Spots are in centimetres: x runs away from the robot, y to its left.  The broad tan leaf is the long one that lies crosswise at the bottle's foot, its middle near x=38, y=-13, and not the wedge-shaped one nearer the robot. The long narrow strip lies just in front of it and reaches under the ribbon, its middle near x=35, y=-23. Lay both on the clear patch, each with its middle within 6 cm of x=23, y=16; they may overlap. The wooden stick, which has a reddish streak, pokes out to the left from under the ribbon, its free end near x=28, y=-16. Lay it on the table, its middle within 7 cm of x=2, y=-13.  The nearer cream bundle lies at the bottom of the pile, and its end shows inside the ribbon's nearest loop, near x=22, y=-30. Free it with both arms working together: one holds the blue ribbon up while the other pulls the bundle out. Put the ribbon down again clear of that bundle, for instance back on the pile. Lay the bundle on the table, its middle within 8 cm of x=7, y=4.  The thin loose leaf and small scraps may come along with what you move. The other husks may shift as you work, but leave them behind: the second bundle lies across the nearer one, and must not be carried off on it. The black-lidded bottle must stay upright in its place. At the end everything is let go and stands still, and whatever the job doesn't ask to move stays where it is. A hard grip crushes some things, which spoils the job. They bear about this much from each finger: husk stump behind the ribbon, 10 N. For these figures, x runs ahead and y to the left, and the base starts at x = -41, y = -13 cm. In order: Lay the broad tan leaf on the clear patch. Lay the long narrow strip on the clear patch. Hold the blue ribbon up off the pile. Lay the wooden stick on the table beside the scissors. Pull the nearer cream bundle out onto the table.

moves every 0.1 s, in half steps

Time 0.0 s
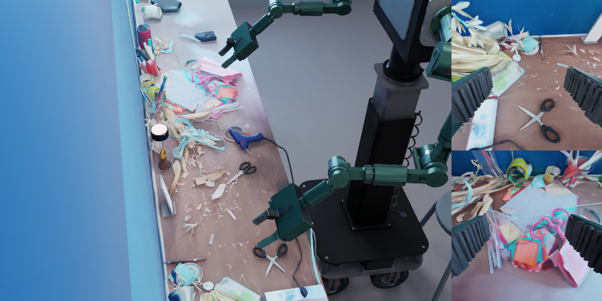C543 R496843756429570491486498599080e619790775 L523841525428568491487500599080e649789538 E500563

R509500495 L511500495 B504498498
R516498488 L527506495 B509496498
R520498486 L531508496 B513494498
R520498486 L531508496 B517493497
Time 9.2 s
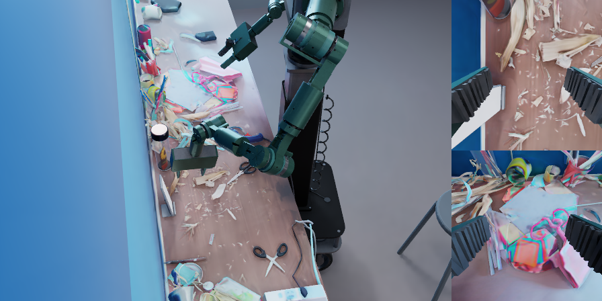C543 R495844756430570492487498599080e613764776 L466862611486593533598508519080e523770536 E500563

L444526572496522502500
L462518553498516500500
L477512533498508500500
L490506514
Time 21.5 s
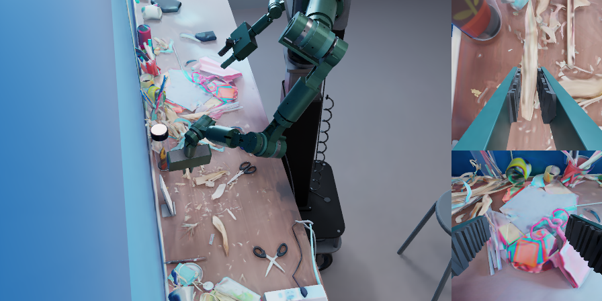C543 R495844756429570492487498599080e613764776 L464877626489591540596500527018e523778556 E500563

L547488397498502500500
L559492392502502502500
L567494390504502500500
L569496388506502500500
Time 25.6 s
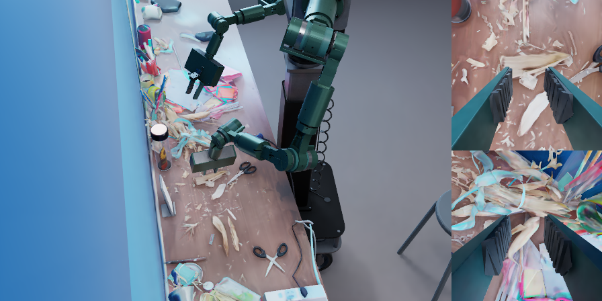C543 R465855709460587472429491570034e552787771 L483871625488590542596500528035e542782547 E500563

R455526463 L461496609
R457530467504502500500e432490484 L465496597498500502500
R465524477e440492496 L476496565
R468516489 L485496542
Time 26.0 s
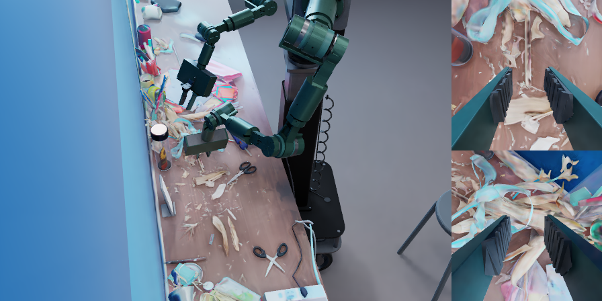C543 R458860700462588471428491569034e541785766 L477871642487590541596501528035e535785563 E500563

R480508501 L492498518
R490504512 L496498502
R494504516
R494502516
R494502514
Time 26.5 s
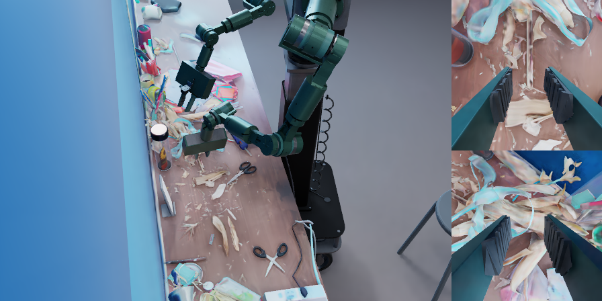C543 R457861699462588472428491569034e539785765 L476871643487591540596501529035e534785564 E500563

R494504516
R496502510
R498500506
hold
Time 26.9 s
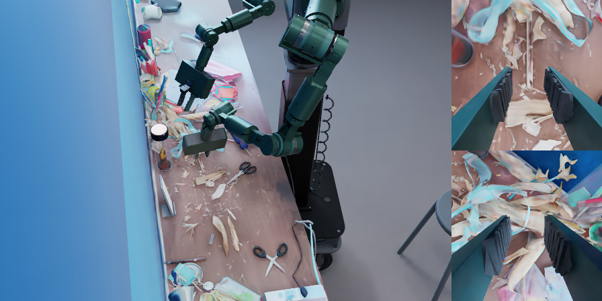C543 R457861700461588473429490570034e539785765 L476871643487591540596501529035e534785564 E500563

hold
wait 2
R494512496500506500500 L502516504500496498500
R488526492502512500500 L502532506
R482538490502516500500 L502544512498496500500
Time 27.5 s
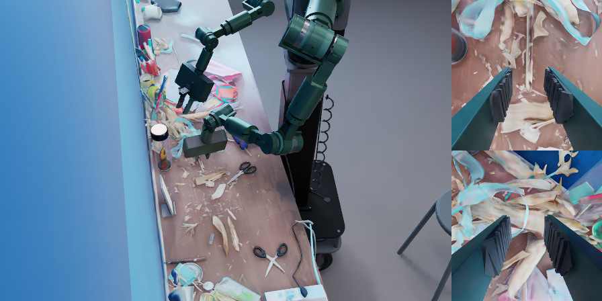C543 R455866699459588477434489574034e538784762 L477876643487591540595500531035e534785567 E500563

R476546485500518500500e461482473 L500550516
R480536487500512500500e456486487 L500540516
R482522494500504500500 L498530514
R486520494 L498522512
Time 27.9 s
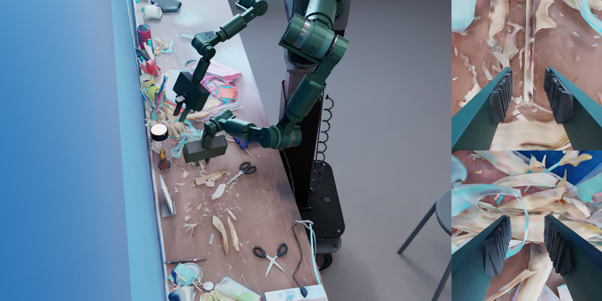C543 R451873697458589480440490579034e530780758 L476885646486591539595501532035e533785573 E500563

R488522494500502500500 L496514510
R488520494 L498506506
R488516494e464486499
R492508498500500502467e474492505 L500500500500500498466
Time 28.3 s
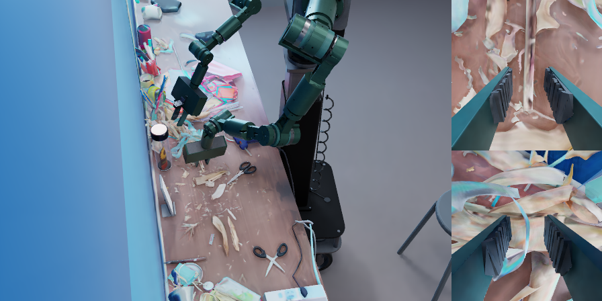C543 R449877696458588480441490580029e525778756 L476886647487591539595500532030e533785575 E500563

R496502502500500502467 L500500500500500498466
R500500500500500500476 L500500500500500500476
R500500500500500500488 L500500500500500500487
R500500500500500500494 L500500500500500500491
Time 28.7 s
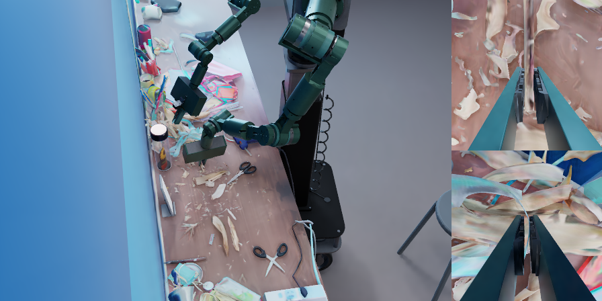C543 R449877696457588480441489580005e524778757 L476886647487591539595500532011e532785575 E500563

R500500500500500500495 L500500500500500500491
L500500500500500500491
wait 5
L504494490496500498491
L507488480490500496491
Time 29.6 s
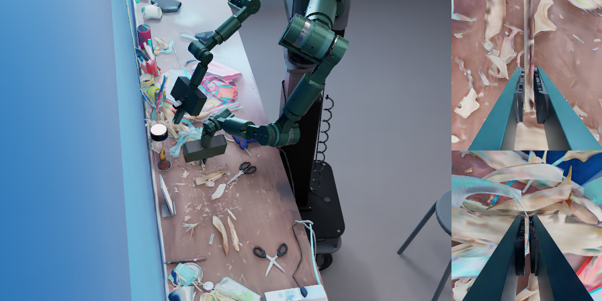C543 R449877696457588480441489580005e524778757 L476885647488592538595499532011e533785574 E500563

L511484468488500498491
L513484456488500498491
L519488446488502496491
Re486498510 L518488438490500496491
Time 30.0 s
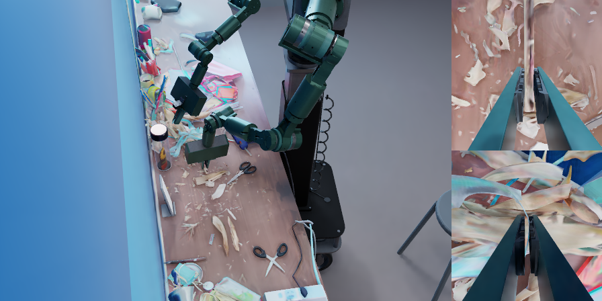C543 R449877696457588480441490580005e524778757 L480881637491595529595500531011e534785568 E500563

Re484498512 L522488427492500498491
L526488419492500498491
L534486419
L538480423500502500491
